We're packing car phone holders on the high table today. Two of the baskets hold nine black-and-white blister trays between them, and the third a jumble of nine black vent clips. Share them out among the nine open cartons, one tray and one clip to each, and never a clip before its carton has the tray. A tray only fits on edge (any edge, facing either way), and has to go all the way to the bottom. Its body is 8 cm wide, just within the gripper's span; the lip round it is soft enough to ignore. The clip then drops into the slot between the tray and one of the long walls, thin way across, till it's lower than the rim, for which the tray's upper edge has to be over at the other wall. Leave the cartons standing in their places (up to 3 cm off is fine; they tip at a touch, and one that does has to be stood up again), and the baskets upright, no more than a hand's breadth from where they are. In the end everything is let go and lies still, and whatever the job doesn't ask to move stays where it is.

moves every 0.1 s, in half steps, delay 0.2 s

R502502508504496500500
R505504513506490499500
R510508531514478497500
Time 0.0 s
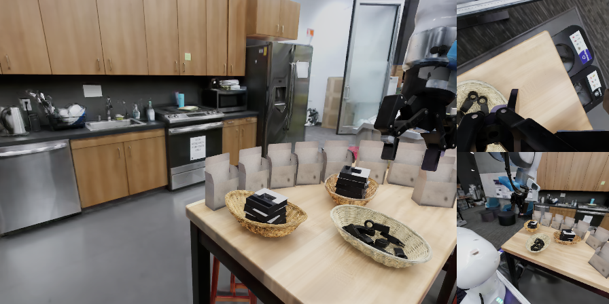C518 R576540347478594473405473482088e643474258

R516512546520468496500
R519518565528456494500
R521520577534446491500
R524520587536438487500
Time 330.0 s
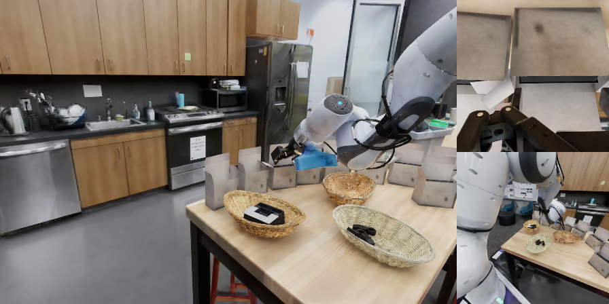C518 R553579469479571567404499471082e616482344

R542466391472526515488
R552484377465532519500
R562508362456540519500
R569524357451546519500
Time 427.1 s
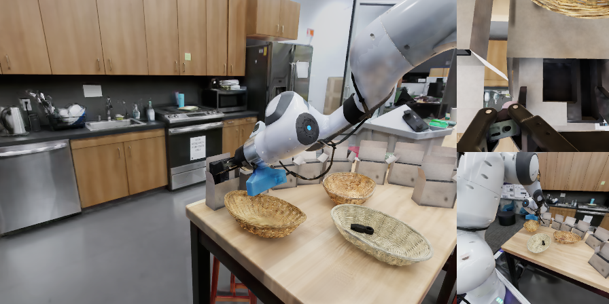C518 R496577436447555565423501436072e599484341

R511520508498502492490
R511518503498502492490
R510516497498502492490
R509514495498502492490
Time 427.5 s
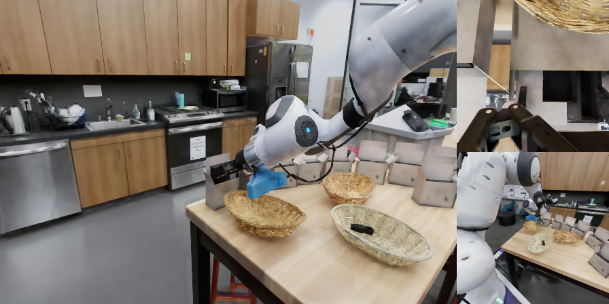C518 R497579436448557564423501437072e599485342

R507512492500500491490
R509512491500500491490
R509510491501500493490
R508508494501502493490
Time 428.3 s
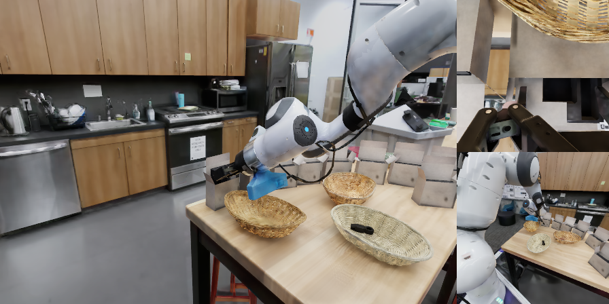C518 R497581435449559563423501437072e598485342

R510504497
R508500498
R506496499
R504494500
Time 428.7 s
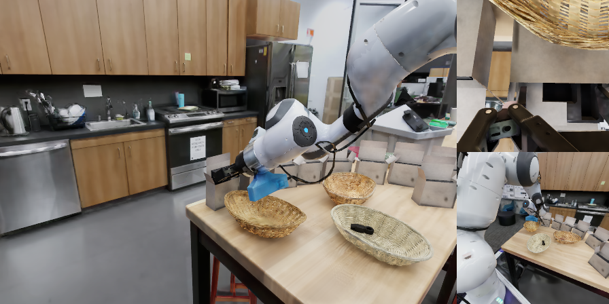C518 R498582434450560563423502437072e598485342

R504492500
R503494501
R503496501
hold
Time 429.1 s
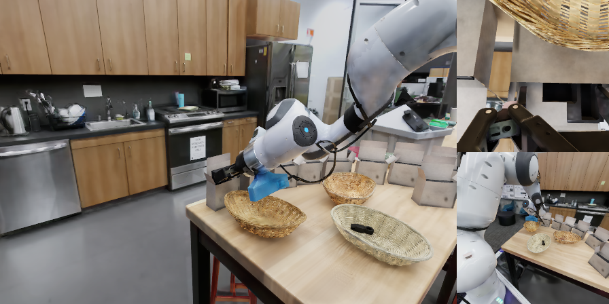C518 R498581434451560563422503437072e598484341

hold
hold
hold
hold
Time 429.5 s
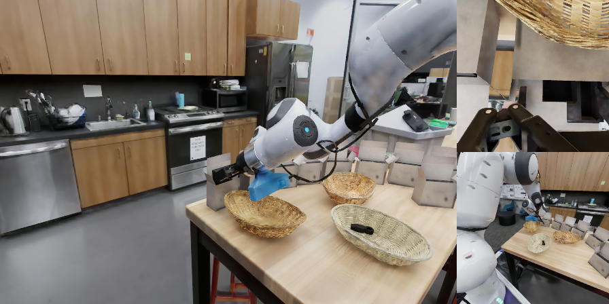C518 R499581434451560564422503437072e598484341

R498502501500500500514
R498502501500500500510
R498502501500500500510
hold
hold
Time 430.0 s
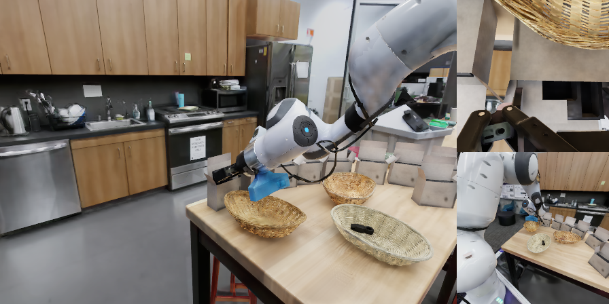C518 R498581434451559564422504437082e598484341

hold
hold
hold
hold
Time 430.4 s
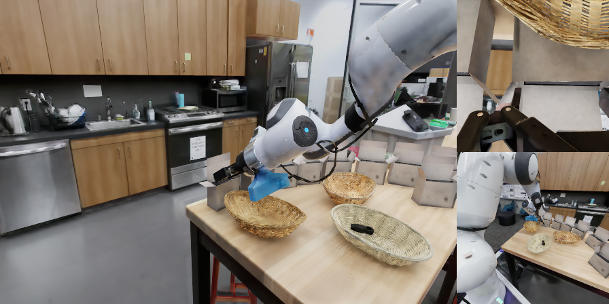C518 R499581434451559564422504437082e598484341

hold
hold
hold
hold
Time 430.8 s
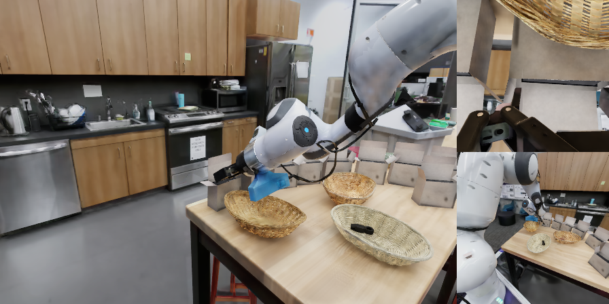C518 R499581434451559564422504437082e598484341

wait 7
R502488495
R506476490
R520456478499500498500
R532438467500500496500
R553434456499500485460
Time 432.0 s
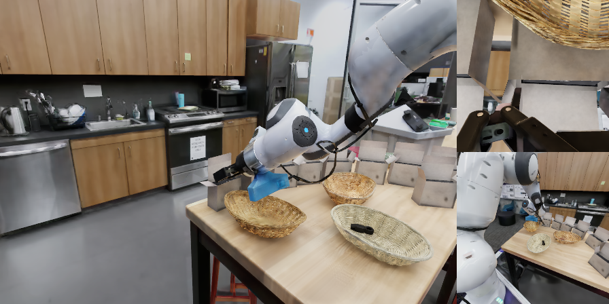C518 R499581434452560564422503438082e598483339

R569436447498504476460
R574456447497506470460
R567476448497504472460
R578494447496506463469
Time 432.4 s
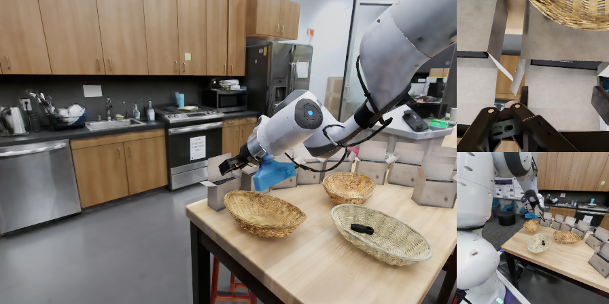C518 R504573431458564564420508440059e599478332

R593506448494508455479
R602510445491508450488
R607510438485504451500
R608508435482500453500
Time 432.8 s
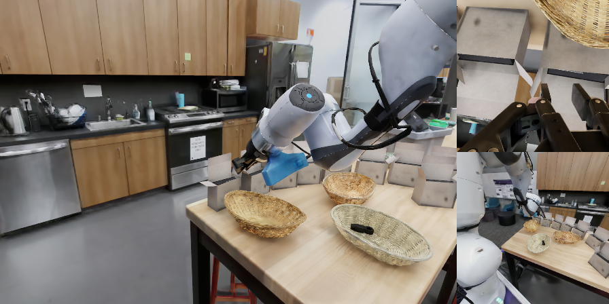C518 R516574427476574563421522444028e603472322

R583502447484498466500
R582500449482494471500
R585500452476492472500
R578500458478492476500
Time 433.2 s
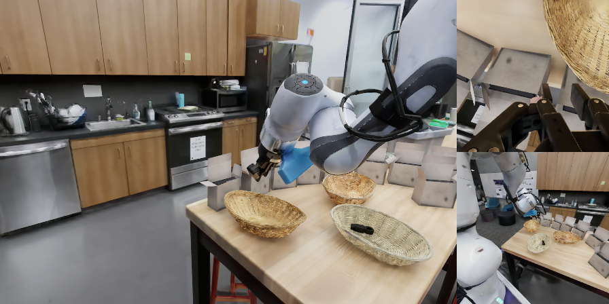C518 R527576421489582556424530442028e606469316

R579498458475492475500
R584498453474490473500
R570498458477492478500
R575496458477490478500
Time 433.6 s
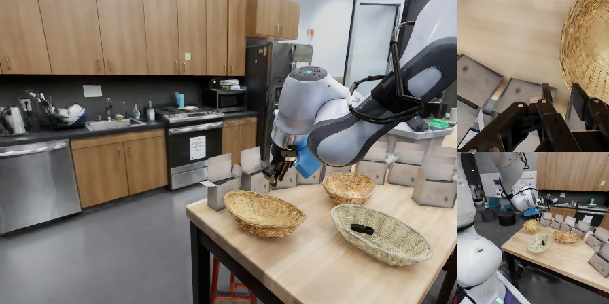C518 R539578416500590543430530435028e609467312

R582498458473490476500
R573496463477492478500
R577496466476490477500
R583496465473490476500
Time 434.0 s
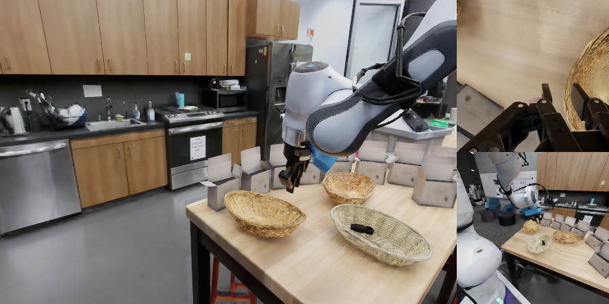C518 R550580410509595530436528429028e611466309

R569494472478492480500
R568492475479490477500
R566492479481488476500
R562492480481490476500
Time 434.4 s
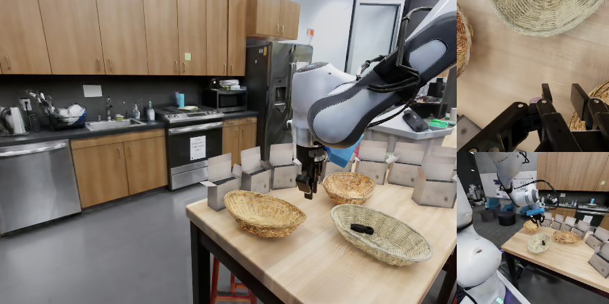C518 R563583405521596516443525422028e613466308

R553490485484490479500
R545488492488492482500
R539488497489492483500
R533488503492494486500
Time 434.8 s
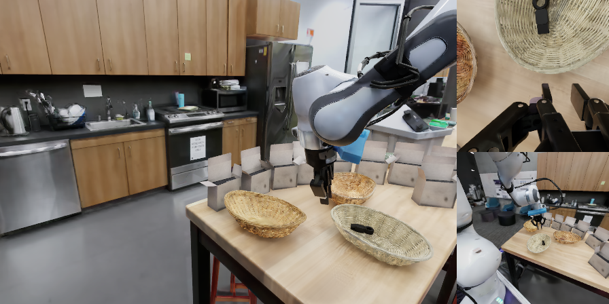C518 R570583401529595508448523417028e613466308

R529488507495494487500
R522488511497496490500
R520490512499496489500
R523490513499494489500
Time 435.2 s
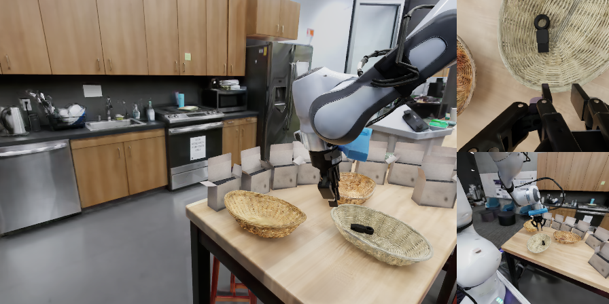C518 R574584398534594504451521415028e613466308

R524490512498494488500
R524490515499494489500
R519488519500496491500
R514488522502496492500
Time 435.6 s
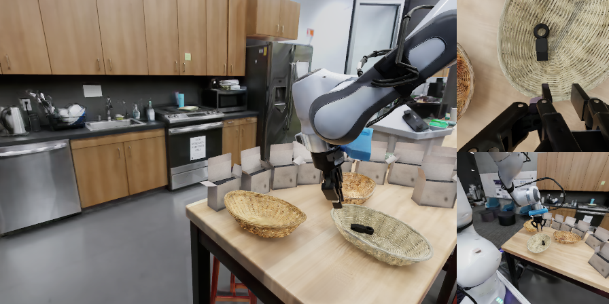C518 R576584397536593501453519414028e613466309

R510488522503498494500
R508488523503498494500
R508488523505498493500
R506490520504498495500
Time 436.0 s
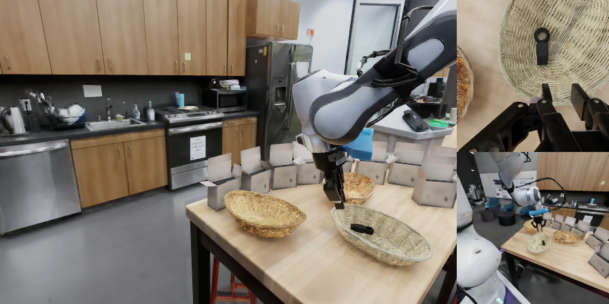C518 R577584397537593501454519413028e613466309

R504494512
R500496504
hold
hold
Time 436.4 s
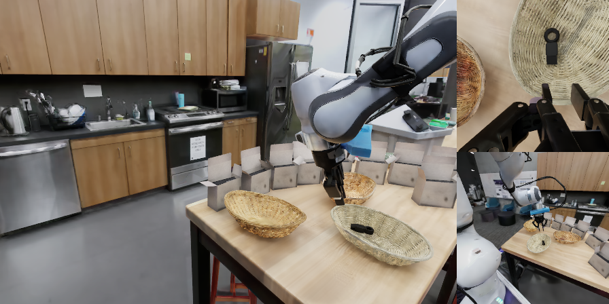C518 R578583400539592503455521413028e612466310

hold
hold
hold
hold
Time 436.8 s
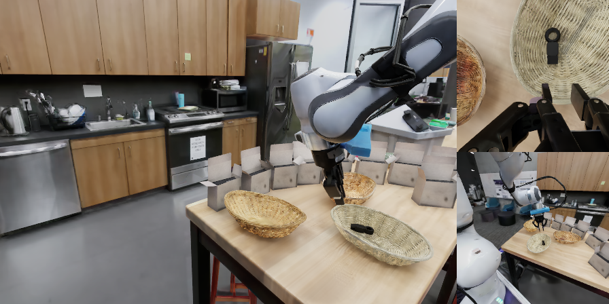C518 R577582400539592503455521413028e612466310

hold
R508510498
R512518496
R522534495501500497500
R528546492
R530556493
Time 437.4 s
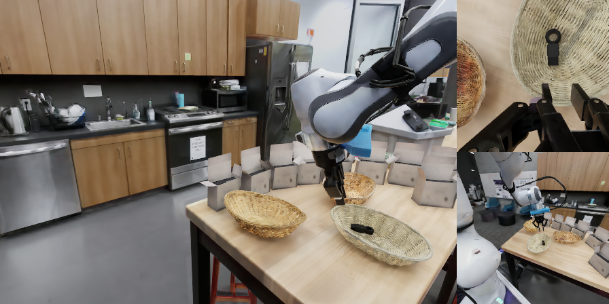C518 R579583399540592502455521413028e612466310

R528558494505500502500
R520544496
R518538495505500502500
R514532497505500504500
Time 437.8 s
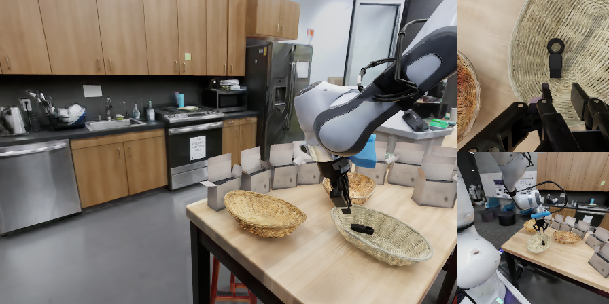C518 R584591398542591502456522413028e612467312

R512530498505500504500
R513530500505500504500
R511524499
R509524500
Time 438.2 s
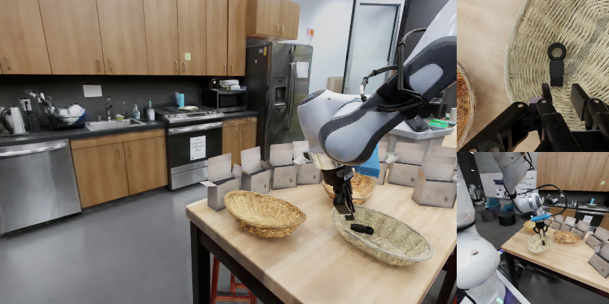C518 R586594398542591503456523413028e612467313

R509522500
R509524500
R509522500
R506518499
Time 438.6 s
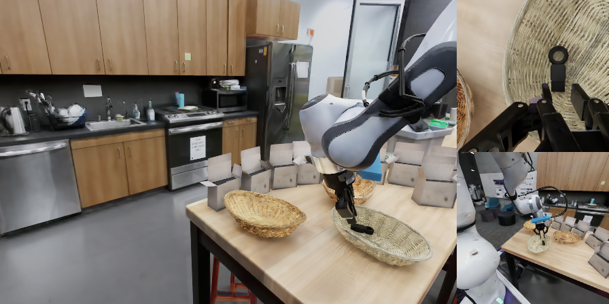C518 R587596398543590503457523413028e612467313

R504514500
R501510502
R500510500505500504500
R500510500505500504500
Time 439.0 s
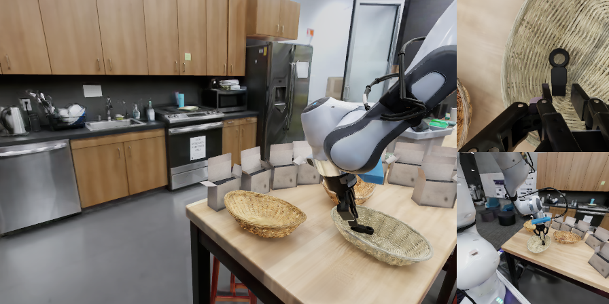C518 R588597397543590503457523413028e612467314

R502508499
R501504497
hold
R496496497
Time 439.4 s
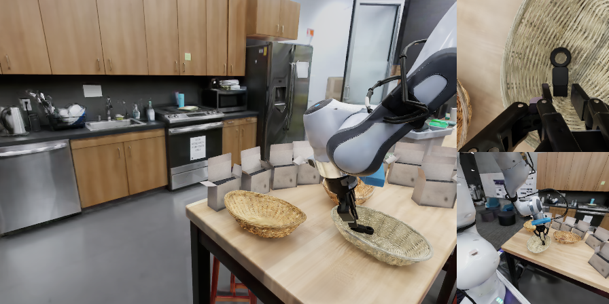C518 R588599398541591504456524413028e612467314

R496496497
R499494498
R500494500
R502496499
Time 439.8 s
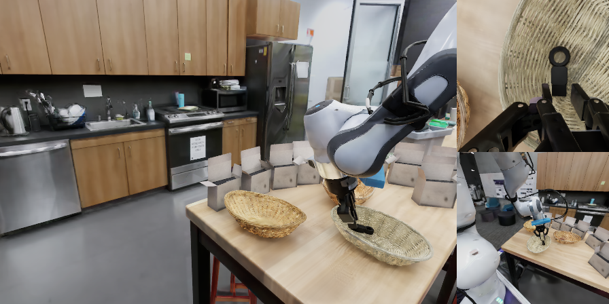C518 R588599398541591504456524413028e612467314

R502496499
hold
hold
hold
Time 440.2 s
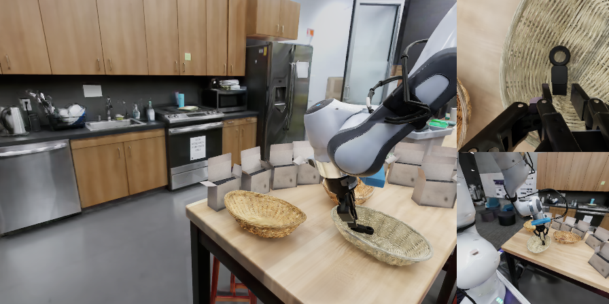C518 R588598398541591505456524414028e612467313

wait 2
R504506500
R507510501
R507512501
R506516503
R505520504
R504520507
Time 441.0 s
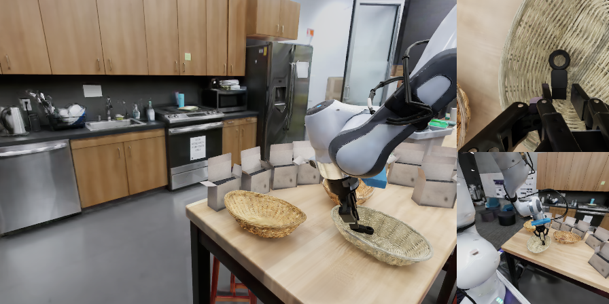C518 R589599397541591504456524413028e612467313

R501518506
R498516508
R496514509
R496514509
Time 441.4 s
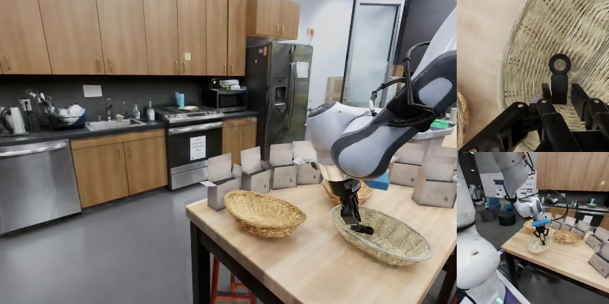C518 R590600397542591504457524413028e612467313

R496514509
R498512508
R499508507
R499504507
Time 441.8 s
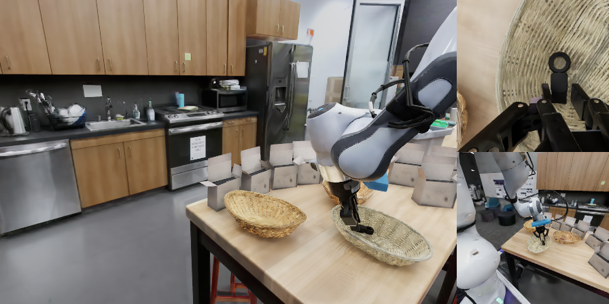C518 R589601397541591505456524413028e612467314

R499500507
R498500505
hold
hold
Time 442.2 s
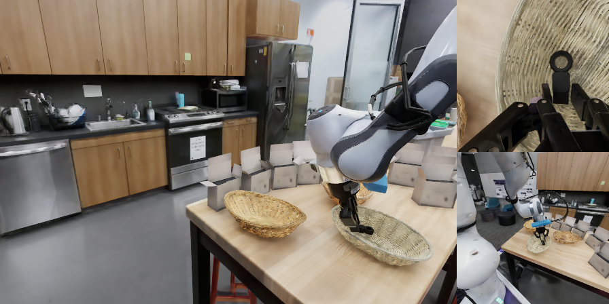C518 R590602398541591505456524413028e612468315

hold
hold
hold
R499500498499500498471
R499500498499500498471
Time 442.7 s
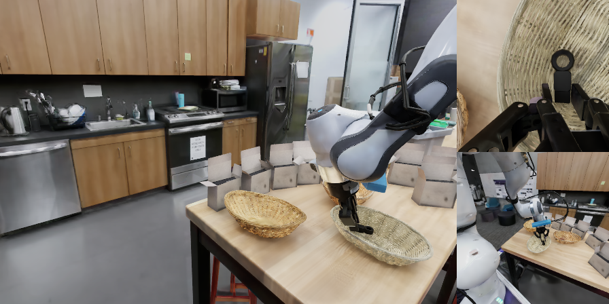C518 R590602398541591505456524414028e611468315

R499500498499500498474
R501498497500500500481
R501498497500500500481
R501498497500500500481
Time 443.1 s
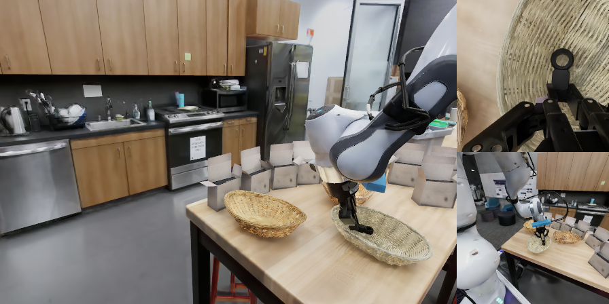C518 R589602398541591505456524413019e611468315

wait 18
R502488499
R502480499
R500456500
R498438501
R485422506503500505490
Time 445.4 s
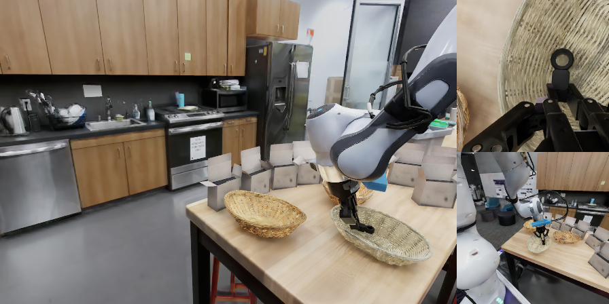C518 R590599398542591505456525414018e613467312

R472414511505500509490
R442416519510502519490
R419420527516502526490
R408434531519502531490
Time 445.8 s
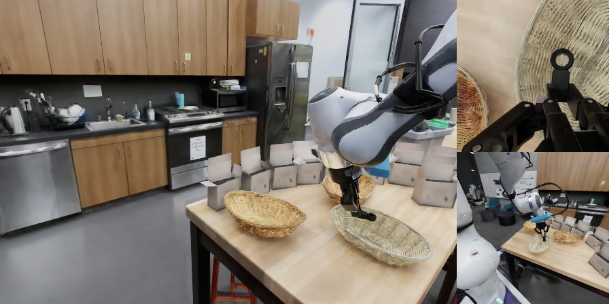C518 R588588399540591509454529416018e615465307

R401448535521504532490
R403460536521506532490
R403466538521506532490
R401468539524506532490
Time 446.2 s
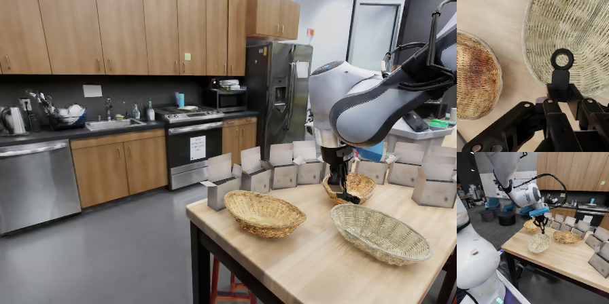C518 R576578403528594519449532420018e617464302

R403470538523508531490
R401468539525508530490
R400466542527508529490
R405468544528506526490
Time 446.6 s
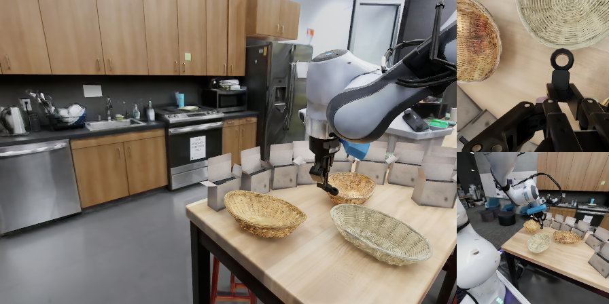C518 R563573408516594531441534426018e617464300

R406468546528506523490
R403470547529506525490
R404474549528504523490
R402476550527504524490
